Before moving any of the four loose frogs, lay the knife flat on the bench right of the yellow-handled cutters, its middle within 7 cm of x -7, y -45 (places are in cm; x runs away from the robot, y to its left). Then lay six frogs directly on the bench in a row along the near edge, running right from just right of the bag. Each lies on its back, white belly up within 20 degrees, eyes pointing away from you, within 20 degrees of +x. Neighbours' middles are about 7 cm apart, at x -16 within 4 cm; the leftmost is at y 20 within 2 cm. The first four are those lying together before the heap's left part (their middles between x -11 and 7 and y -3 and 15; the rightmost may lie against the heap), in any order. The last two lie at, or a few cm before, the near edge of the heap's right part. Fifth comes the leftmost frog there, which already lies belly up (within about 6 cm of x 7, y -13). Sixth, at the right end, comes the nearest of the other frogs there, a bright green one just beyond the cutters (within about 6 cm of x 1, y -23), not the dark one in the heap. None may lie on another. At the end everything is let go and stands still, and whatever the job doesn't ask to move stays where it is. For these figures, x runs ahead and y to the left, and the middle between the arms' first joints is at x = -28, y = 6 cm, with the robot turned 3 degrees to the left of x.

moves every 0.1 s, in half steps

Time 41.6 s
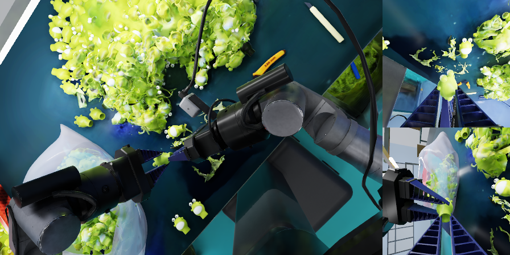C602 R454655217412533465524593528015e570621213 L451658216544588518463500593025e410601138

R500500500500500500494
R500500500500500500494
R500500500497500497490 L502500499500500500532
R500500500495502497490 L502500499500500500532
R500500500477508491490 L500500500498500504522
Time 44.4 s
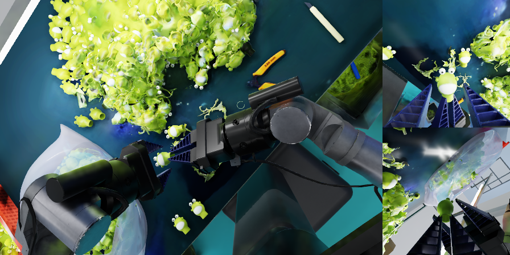C602 R454655217413534465510441420015e574619209 L451658216521597509463500593055e411597148

L500500500500500500460
L500500500500500500460
L500500500500500500473
L498500501500500500489
L498500501500500500489
L500500500500500500489
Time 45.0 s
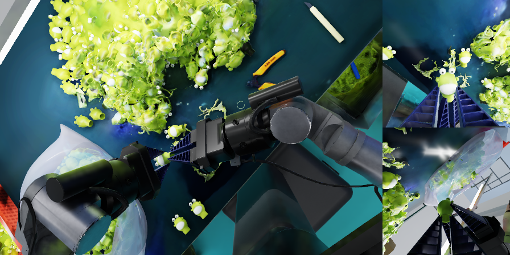C602 R454655217413534465510441420014e574619209 L451658216521597508463500593028e411597148

R502500499500500500527
R503498500500500500527
R525492510500500500520
R547486521
R551490532530492504500 L514512485503514503490
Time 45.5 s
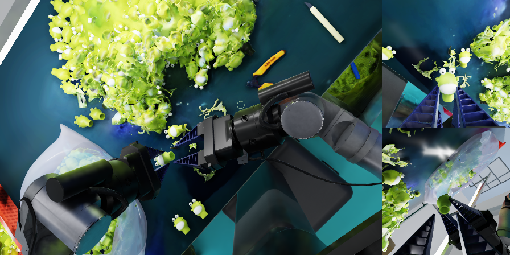C602 R459652220413534464512445418040e577617210 L451658216521597509465499594028e411597149

R541494536556482507500 L531522471504528507490e499500496
R524500532577472510500 L554540446505552515490e503506500
R514504525589466511500 L567550434505572522490
R503504521591460511505 L578550425503582521490
R498504523590456510505 L577546426501584520490
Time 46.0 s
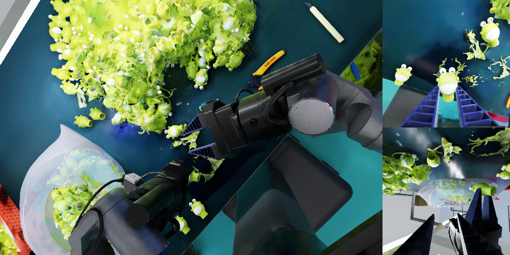C602 R464653227419551471542515410043e581613219 L466669202509599505520494598028e414599151

R497504521586452508505 L568536429497588515490
R497506521586450508500 L564526430493590511490
R495508522585446507500 L545542451495560507490
R494508521582442504500 L533564464498530504490
R493506522581438502500 L516560476497510503490
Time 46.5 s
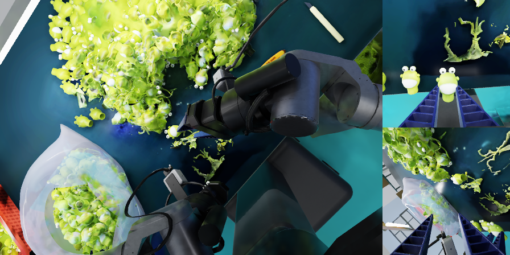C602 R464656232429567479570567474046e578610236 L479680189502600499568499574028e420602158

R494506521578436499500 L510542484
R496504520575434499500 L502530496
R496504517572430499500 L503524495
R496506517570428495500 L502516499500500500521
R494506518567426492500 L502508499500500500521
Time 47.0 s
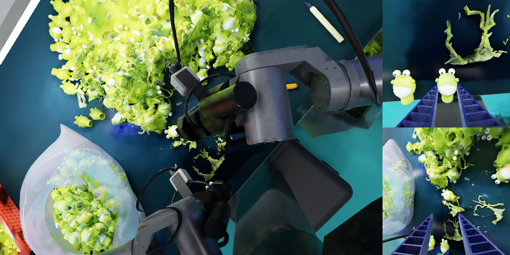C602 R463658238442580488559552562046e567604255 L479686188502600499568500573039e422605157

R493506519566422491500 L502504499500500500514
R494506521562420489500
R497508521558422487500
R497508524555424487500e435482532
R496508517539440487500
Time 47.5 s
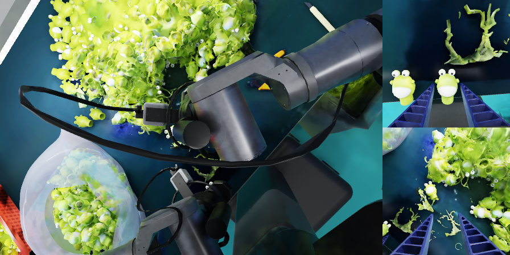C602 R463660242456590497500503600046e551598267 L479687188502600499568500573047e422605157

R495506512526458491500
R497502508512480495500
R498502504
hold
hold
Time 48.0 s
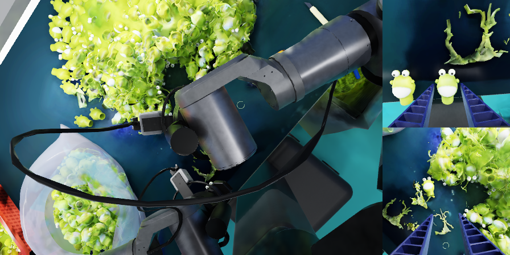C602 R462660243460591498487496599046e546597269 L479687188502600499568500573047e421605156

hold
R496504498502498496500 L498476501
R492508494502496493500 L497452503
R488514486504494489500 L476420512508502491500
R487518485505492485500 L459402514517502483500
R480522480504490480500 L426408516535502467496
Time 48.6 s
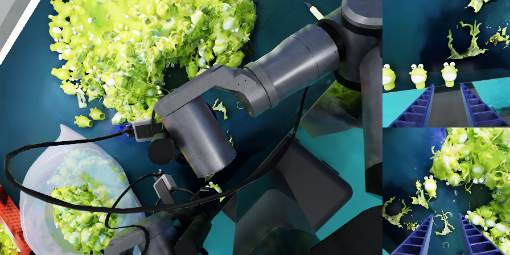C602 R460664241469595499481494598046e536600268 L474671189513599507569486571047e413596148

R478526477505488478500 L413422512548506451500
R475528474505486475500 L393428507546500453494e448412273
R474530472505486472500 L400422515544498457500e490420322
R475528477503488473500e405484481 L396420520553500460500
R479526479503488476500e416476482 L408432518552502466500e525466397
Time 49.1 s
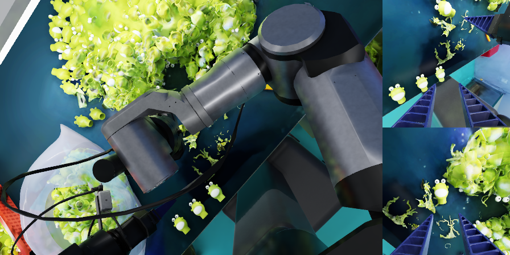C602 R455671234491600500468497595046e514600263 L454653191550577539557437552041e403579106

R486514493504494486500 L416442519548500472500e527490424
R491512492502496490500 L406432523553500473500e529512438
R495508497500498494500 L425450517540496482500e521514461
R492510491501496492500e466478495 L421442515543498479500e522532476
R492510491499494490500e462474496 L435448511537500482500
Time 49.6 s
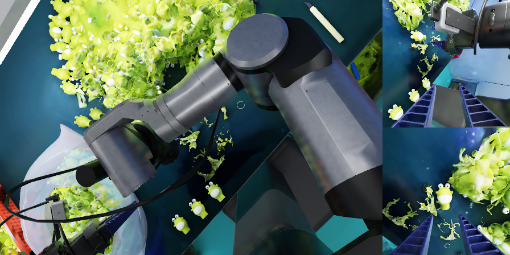C602 R452674231500600500464500593046e505597260 L438639195564546561543412521041e408582096

R488508495502494493500 L444460511528496487500
R496506498 L475480505513498494500
L490494503
hold
hold
R500520500502502496500
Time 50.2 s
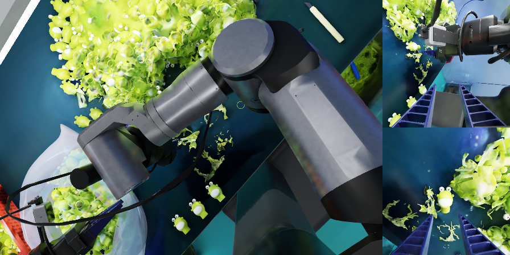C602 R451675231503600501463500593046e501596259 L433635196565538566539409514041e409586095

R498542501502506493500
R498550501502504496500
R501550502
R503540497
R503530497
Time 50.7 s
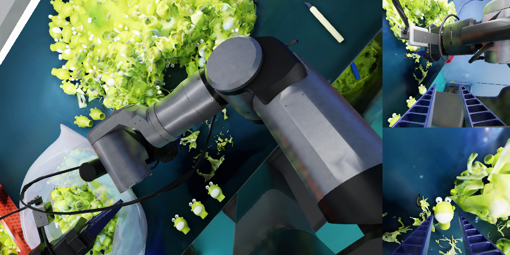C602 R451685231505600503464499593046e500599255 L433635196565538566539409514041e409586095

R502516499499500498470
R503506497499500498470
R502500499498500501482
R500500497498500501492e500492506
R500500497500500500492e497494503
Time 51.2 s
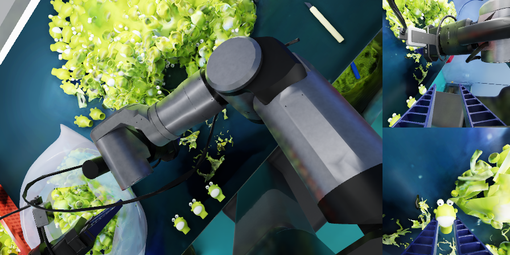C602 R451687231505600502464500593026e500600255 L433635196565538566539409514041e409586095

R499500498500500500492
hold
hold
hold
hold
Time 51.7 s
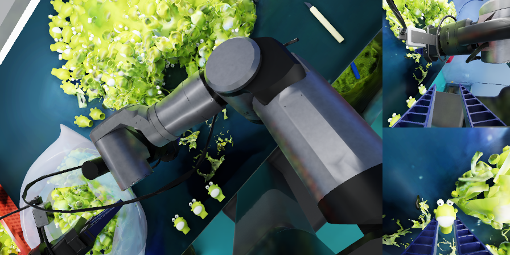C602 R451687231505600502464500593026e500599255 L433635196565538566539409514041e409586095

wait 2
R509478492
R520458483
R535438464500506500490
R549428450499514498490
R567458440495546494490
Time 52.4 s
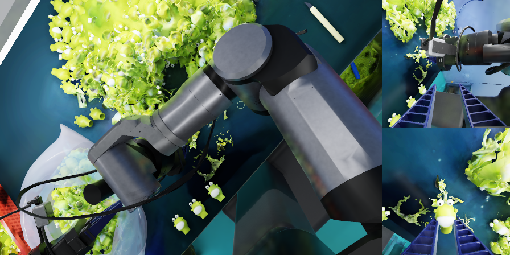C602 R460675224507600501477501597026e503598258 L433635196565538566539409514041e409586095

R580492437492578488490e534514513
R590508436494588487490e542518512
R584506441498584489490
R587500436507580505490
R586490437520580520490
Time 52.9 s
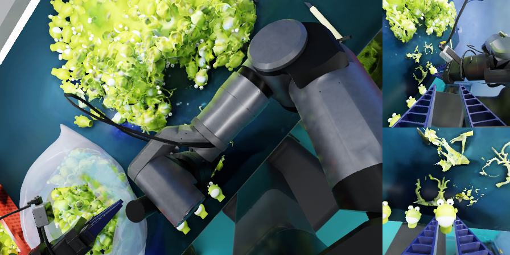C602 R481675210508600496553499585026e515604260 L433635196565538566539409514041e409586095

R577516436513552518490e546526495
R561546445505530512490e530520492
R538548473501510504490
R518538484
R506530498
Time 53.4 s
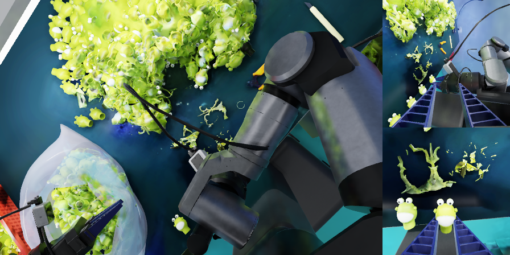C602 R491684201500600499569501572026e522609258 L433635196565538566539409514041e409586095

R504526499
R502514499500500500524e490494503
R500506497500500500524e484490506
R498502501500498500516
hold
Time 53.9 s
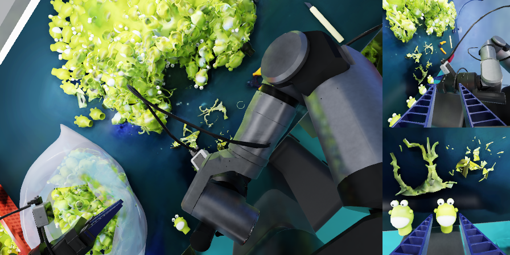C602 R491687201500600499569501572047e521608259 L433635196565538566539409514041e409586095

hold
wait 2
R497476503
R495452504
R483432523500484503500
R477424544501466504500
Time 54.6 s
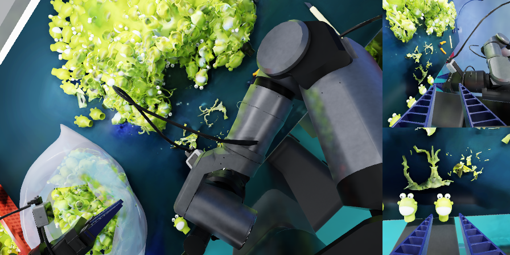C602 R490677204501600499562500578047e519603262 L433635196565538566539409514041e409586095

R467452578504436507500e484416556
R463484598504414507500e504412557
R463502613507410505500
R464504612507410505500
R466502614507410505496
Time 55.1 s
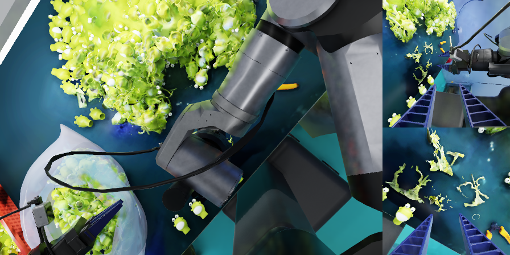C602 R481674229495600501486499599047e521584274 L433635196565538566539409514041e409586095

R467502612508410503500
R466502614510410505495e534458518
R467504610510414505500e536466514
R480504569505448503500
R482502571507450502500
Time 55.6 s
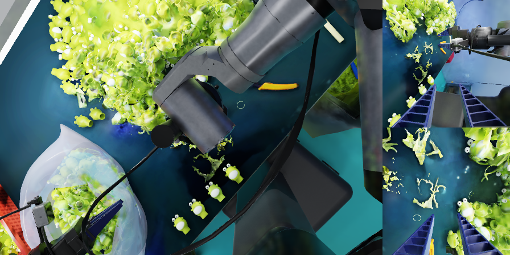C602 R474674253490600502425491566042e527573278 L433635196565538566539409514041e409586095

R475502585508426501500
R476502586510440502500
R484502558507460502500
R494502526503480500500
R498500510
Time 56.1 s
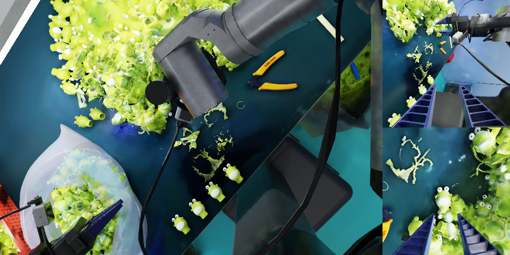C602 R470674267488599503406488531042e530569279 L433635196565538566539409514041e409586095

hold
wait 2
R500506497
R500510497502502499500
R502512499
R504512499
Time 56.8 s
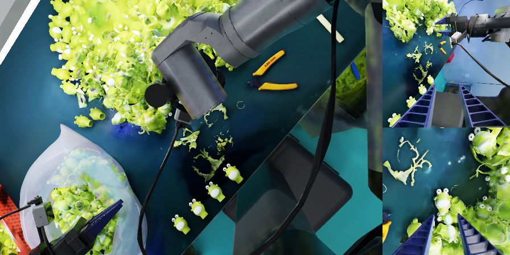C602 R469676267489599504406488531042e528570279 L433635196565538566539409514041e409586095

R506512500502502499500
R504514499
R504514499502502499500
R504512499
R504512499502502499500
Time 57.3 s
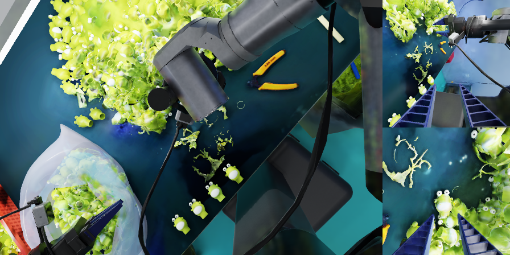C602 R469678267489599505406488532042e528572279 L433635196565538566539409514041e409586095

R504514499502504499500
R506514498
R506512498
R504512499
R503514500
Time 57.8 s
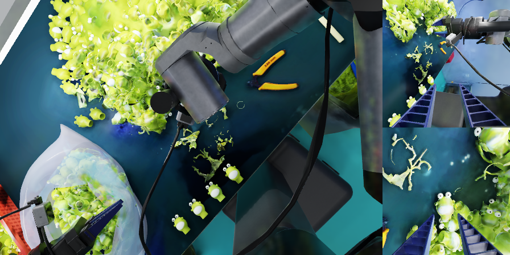C602 R469681266489599506407488533042e527574278 L433635196565538566539409514041e409586095

R503514500
R504512499
R509510498
R513508497
R517508496
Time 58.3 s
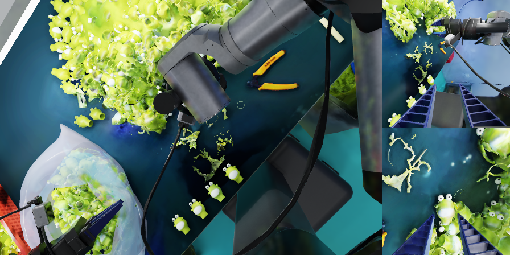C602 R470683266489599506407487533042e527575278 L433635196565538566539409514041e409586095

R516512497
R512514495
R509514495
R507510496
R504510499
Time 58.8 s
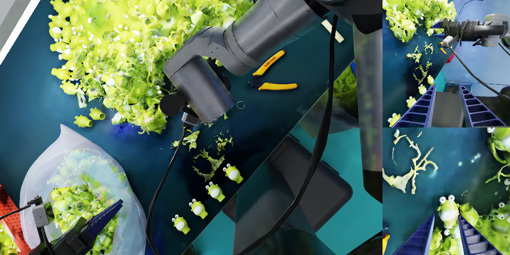C602 R472685266489599506407488533042e528576278 L433635196565538566539409514041e409586095

R503514500
R504514499
R504508499
R503504500
hold
R503502500
R504502499
R502502499
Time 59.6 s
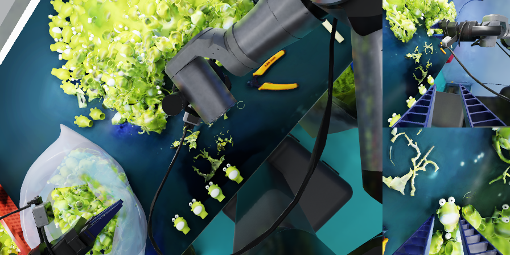C602 R472687266489599506407488534042e527577278 L433635196565538566539409514041e409586095

R502500499502502499475
R502500499502502499475
R500500500500500500485
R499498498500498500492
R500498500500500500492
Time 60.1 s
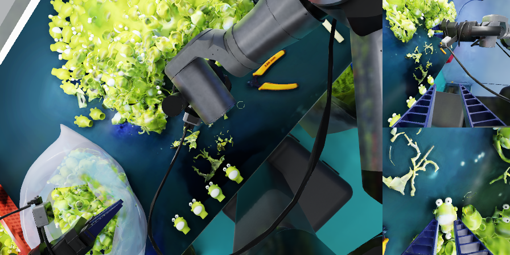C602 R472687266490599506407488534025e528577278 L433635196565538566539409514041e409586095

R500500500500500500492
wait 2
R509478489
R520456480
R530434461498510501490
R538426446498522501490
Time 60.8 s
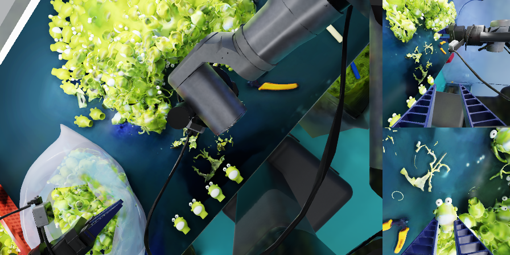C602 R478677260491599507409489541025e531573279 L433635196565538566539409514041e409586095

R538450431494554500490
R534478426492584499490
R535496420493592498490e492556488
R537500421493594498490e496566483
R535502418494594500490
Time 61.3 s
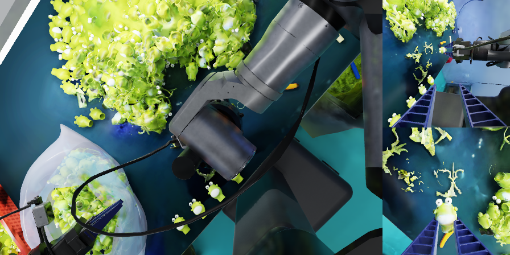C602 R488673242497600507466492594025e531581277 L433635196565538566539409514041e409586095

R536500422497594497490
R536500419497594497490
R537500421499596498490
R536504425502594499490
R535506428502594496490
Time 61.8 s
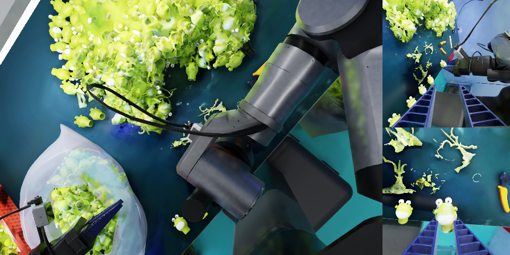C602 R497673223506600507553491585025e529596270 L433635196565538566539409514041e409586095

R533530437502566496490
R530554448502538499490
R526556469500518497490e501520486
R517546486e494502500
R503534503
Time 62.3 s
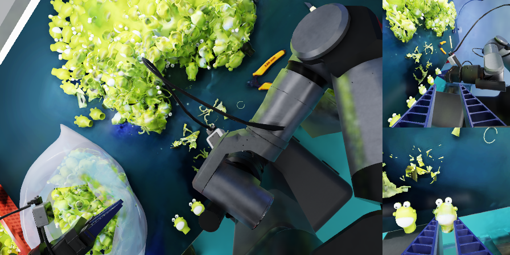C602 R502684214508600505573490568025e530604265 L433635196565538566539409514041e409586095

R503528500
R502516499500500500524
R502508499500500500524
R500504500500500500517e491494505
Re491494505
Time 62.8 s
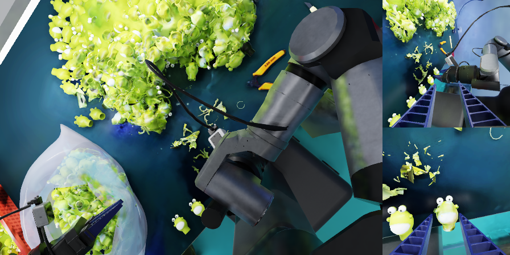C602 R503687214508600505572490568048e530604265 L433635196565538566539409514041e409586095

hold
hold
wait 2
R498476501
R495450504
R485430529497480503500
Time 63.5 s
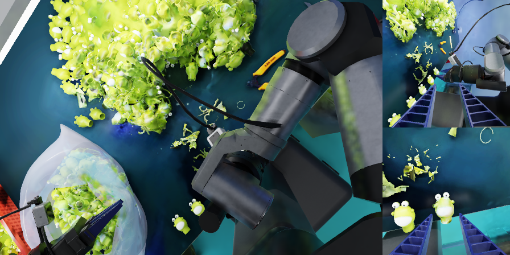C602 R503681215509599505571490570048e529600267 L433635196565538566539409514041e409586095

R480424554496462501500
R473454592494436502500
R471488614493416504500e528404548
R477502633496410501496e537410537
R477502636494408500500
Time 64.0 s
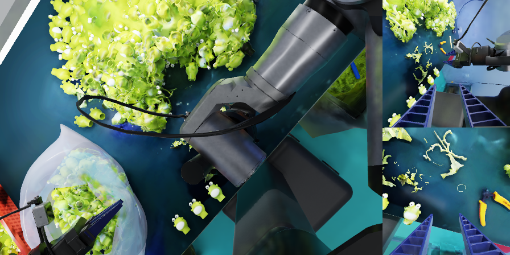C602 R498674239506600504513496599046e534581277 L433635196565538566539409514041e409586095

R477502639494406500495
R477502639496406501500e536444511
R484502598498436501500e524466506
R483502597497436500500
R488500563497458500500
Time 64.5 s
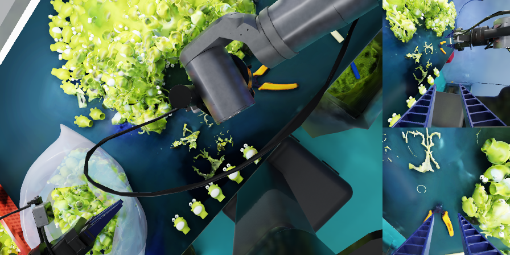C602 R494674264504600503451499587043e540570280 L433635196565538566539409514041e409586095

R487500574498458501500
R491502548498464501500
R492500552501474502500
R491500542498466501500
R493498535500482500500
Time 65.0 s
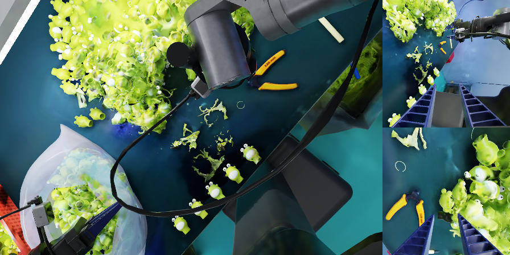C602 R492675277503600503427500568043e542568280 L433635196565538566539409514041e409586095

R498500510
R496500498
hold
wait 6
R502504499
R502510499
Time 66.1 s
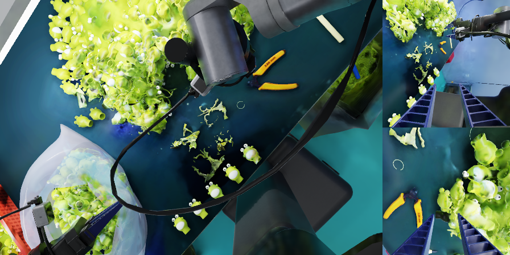C602 R491675278503600503426500567043e541568280 L433635196565538566539409514041e409586095

R503514500
R504512499
R504510499
R503512497
R505514496
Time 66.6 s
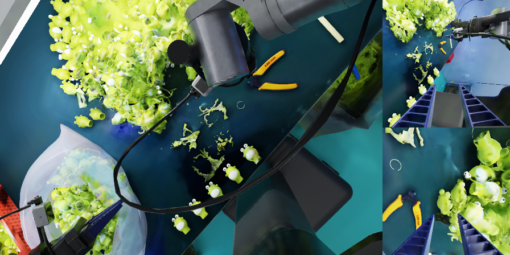C602 R492677277503600503426500567043e541569280 L433635196565538566539409514041e409586095

R505512496
R503512497
R504514499
R504514499500502500500
R504512499
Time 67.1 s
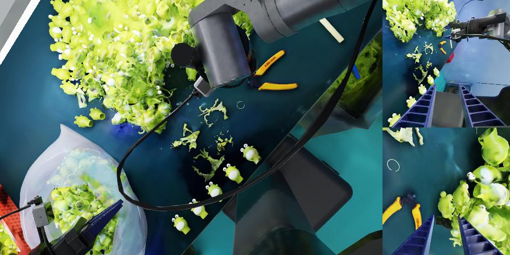C602 R492680277503600503426500568043e540571279 L433635196565538566539409514041e409586095

R502512499
R502512499
R502514499
R502512499
R506508495
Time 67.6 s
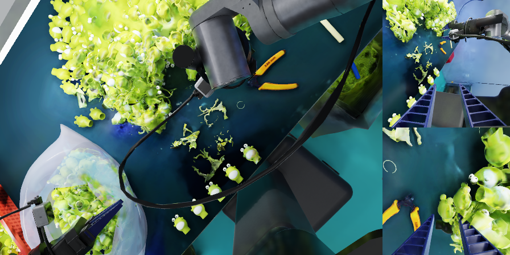C602 R492683277503600503427500568043e540572279 L433635196565538566539409514041e409586095

R509506492
R511506491
R509508492
R505512493
R506514492
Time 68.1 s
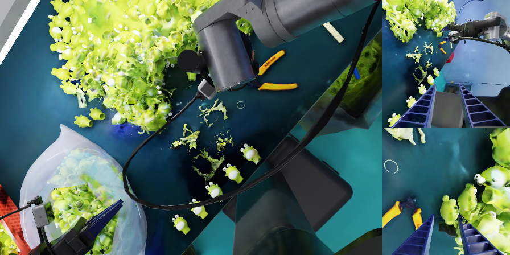C602 R494684276503600503427500568043e540573279 L433635196565538566539409514041e409586095

R505510496
R504510499
R503512497
R503514497
R503508497
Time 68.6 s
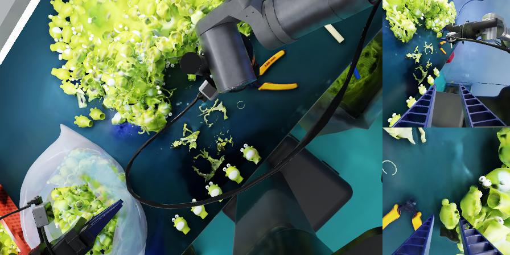C602 R494687275503600503427500568043e540574279 L433635196565538566539409514041e409586095

R502504499
hold
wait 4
R502500499498500501474
R500498500500500500474
R501498502500500500485
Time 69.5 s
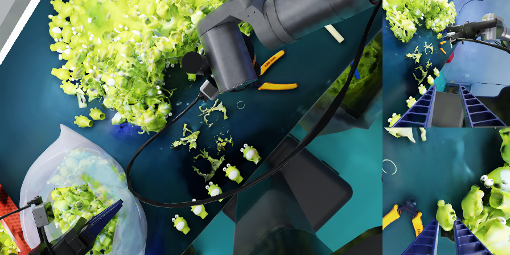C602 R495687275503600503427500568025e540574279 L433635196565538566539409514041e409586095

R499498498500500500493
R497498500500500500493
R499498498500500500493
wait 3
R509478492 L505502503
R521454482 L509506508
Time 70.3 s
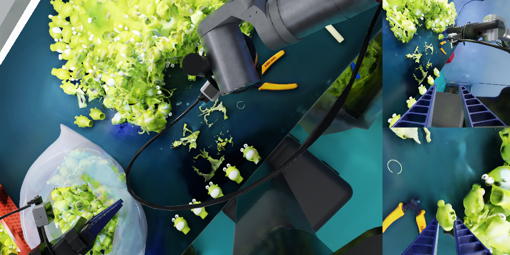C602 R496684274503600503427500569025e542572279 L433635196565538566539409514041e409586096

R520434465498512504490 L515508514
R515424450497526505490 L520510517
R495444449491558508490 L525512523
R478468456486586512490 L529514525
R469480461482596510490 L533516530
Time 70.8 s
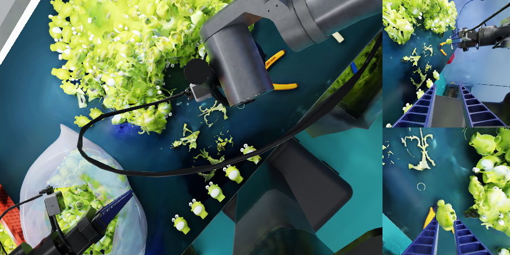C602 R496670263496600496470503595025e548565279 L438638202565538566539409514041e409589099

R471484459480596507490 L536518533
R465486462478596505490e515518495 L537518534
R466486461477596504490e517522496 L537518534
R464484455473596499490 L537518534
R461484452472594498490 L537518534e509534526
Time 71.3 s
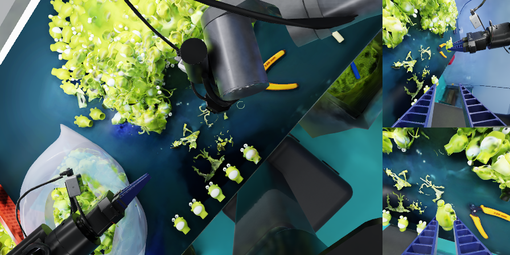C602 R486666252483597484556523580025e552567278 L447643210565538566539409514041e409595105

R462486459469592495490 L537520534e511534528
R471488459465592493490 L537518534
R470488465464592492490 L534520531
R473488465464590489490 L534518531
R470486462461588486490e519522492 L530516529
